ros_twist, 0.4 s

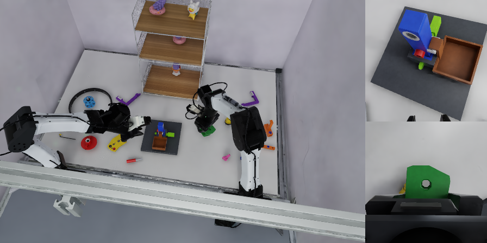R 320 -180 54, 2 15 -99, -85 52 6, 53. L 216 91 116, 35 -54 -76, -92 -36 -17, 21. Camera -390 -180 1202, 53 7 -84, 15 -99 1

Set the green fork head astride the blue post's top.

right_twist: {linear: {x: 0.013, y: 0.093, z: 0.047}, angular: {x: 0.42, y: -0.17, z: 0.10}}
right_gripper: {position: 0.012}
left_twist: {linear: {x: -0.003, y: 0.010, z: 0.043}, angular: {x: 0.00, y: -0.48, z: 0.14}}
left_gripper: {position: 0.021}
